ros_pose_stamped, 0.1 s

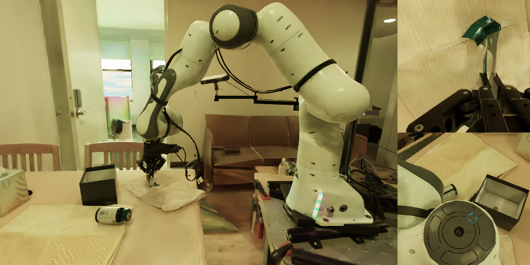R 604 -173 64, 11 -2 -99, 73 68 7, 8. Camera 259 616 460, 16 -96 -22, -99 -16 2
pose: {position: {x: 0.6036, y: -0.1730, z: 0.0638}, orientation: {x: 0.400, y: 0.915, z: 0.013, w: 0.057}}
gripper: {position: 0.0083}

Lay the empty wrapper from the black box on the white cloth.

pose: {position: {x: 0.6090, y: -0.1775, z: 0.0518}, orientation: {x: 0.398, y: 0.914, z: 0.021, w: 0.069}}
gripper: {position: 0.0000}
